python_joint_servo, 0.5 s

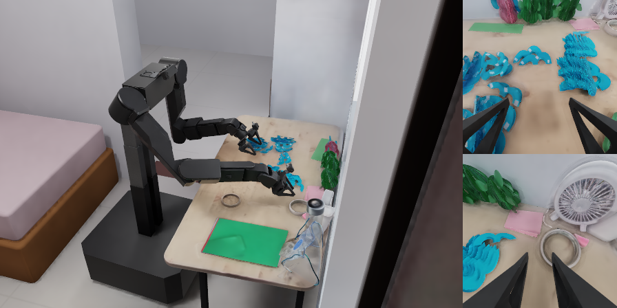R joints -53 11 58 -50 -50 -11 29, 684 -64 64, 75 29 -60, 36 -93 0, 39. L joints 1 -5 1 108 5 1 -57, 438 227 53, 78 -1 -63, 0 -100 1, 99. Camera 909 -1467 1216, -28 78 -56, 94 34 0
right.servo_j([-0.929, 0.186, 1.021, -0.869, -0.868, -0.184, 0.509])
right.gripper.move(0.039)
left.servo_j([0.011, -0.087, 0.017, 1.880, 0.094, 0.014, -1.002])
left.gripper.move(0.099)

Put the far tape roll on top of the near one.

right.servo_j([-0.933, 0.186, 1.022, -0.871, -0.871, -0.179, 0.518])
right.gripper.move(0.040)
